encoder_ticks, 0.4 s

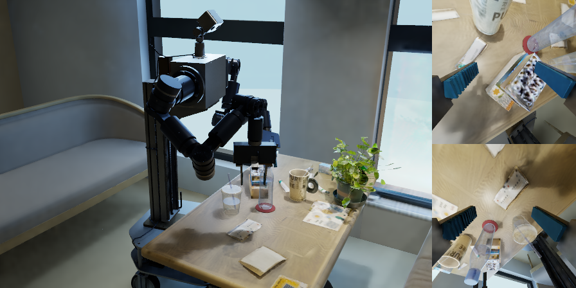R joints 150 -65 40 104 67 -120 -45, 434 -369 210, -1 0 -100, -94 -33 1, 83. L joints -86 -115 146 -110 12 94 -27, 423 21 129, 27 -49 -83, -42 -83 36, 82. Torso joints 557. Base. Camera 774 -1794 899, -31 89 -34, 94 33 0
3757,1303,2503,3233,2812,682,1532,83,1069,742,3709,793,2185,3119,1743,82,557,0,0,2048

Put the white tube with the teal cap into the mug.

3757,1303,2503,3233,2812,682,1532,83,1155,695,3606,759,2207,3044,1453,81,557,0,0,2048
